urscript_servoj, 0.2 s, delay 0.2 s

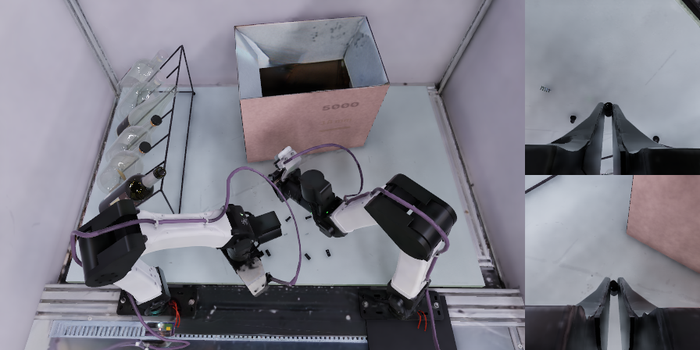R joints 46 104 35 56 0 1, 324 21 87, 69 69 -21, 71 -71 -1, 8. L joints -66 88 49 -52 -5 77, 137 118 34, 7 5 -100, -61 79 0, 7. Camera -183 9 954, 51 3 -86, 2 -100 -3
servoj([0.7953, 1.8067, 0.6170, 0.9720, 0.0017, 0.0102]) # right
rq_move(232) # right
servoj([-1.1459, 1.5390, 0.8501, -0.9073, -0.0868, 1.3409]) # left
rq_move(233) # left

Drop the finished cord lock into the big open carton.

servoj([0.7476, 1.5861, 0.7438, 0.5322, 0.0654, 0.0319]) # right
rq_move(249) # right
servoj([-0.9849, 1.5699, 0.9910, -0.9763, 0.0813, 1.2950]) # left
rq_move(255) # left
